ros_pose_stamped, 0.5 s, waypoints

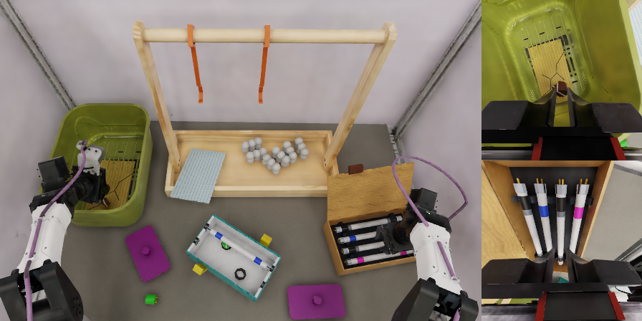R 300 -416 84, 14 -15 -98, -98 -18 -11, 25. L 442 403 135, 68 -19 -71, -27 -96 -1, 23. Camera 4 -2 1050, 50 0 -86, 1 -100 1
right_pose: {position: {x: 0.3004, y: -0.4161, z: 0.0839}, orientation: {x: 0.763, y: -0.638, z: 0.104, w: 0.013}}
right_gripper: {position: 0.0253}
left_pose: {position: {x: 0.4420, y: 0.4031, z: 0.1348}, orientation: {x: 0.914, y: -0.130, z: 0.381, w: 0.047}}
left_gripper: {position: 0.0235}

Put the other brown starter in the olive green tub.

right_pose: {position: {x: 0.3006, y: -0.4162, z: 0.0840}, orientation: {x: 0.763, y: -0.638, z: 0.105, w: 0.013}}
right_gripper: {position: 0.0249}
left_pose: {position: {x: 0.4893, y: 0.3888, z: 0.0942}, orientation: {x: 0.909, y: -0.132, z: 0.392, w: 0.047}}
left_gripper: {position: 0.0000}
